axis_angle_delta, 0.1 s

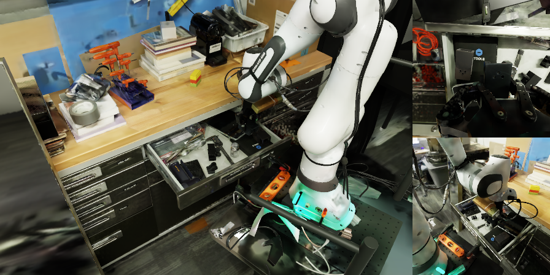R 352 -100 337, -2 -1 -100, 19 98 -1, 46. Camera -219 756 1162, 52 -54 -66, -73 -69 0

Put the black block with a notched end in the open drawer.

position: -1.9 0.3 -5.1; rotation: 0.16 -0.46 -0.87 2.4; gripper: 0.6
